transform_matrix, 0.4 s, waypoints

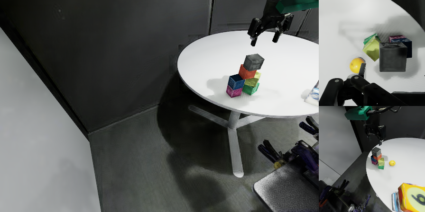R 554 -84 279, 0 0 -100, 30 95 0, 88. Camera 134 551 614, 67 -23 -70, -43 -90 -11
matrix: -0.953 0.303 0.001 0.554 0.303 0.953 0.005 -0.084 0.000 0.005 -1.000 0.279; gripper: 0.088

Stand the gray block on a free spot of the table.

matrix: -0.956 0.295 0.002 0.569 0.295 0.956 0.005 -0.079 -0.001 0.005 -1.000 0.226
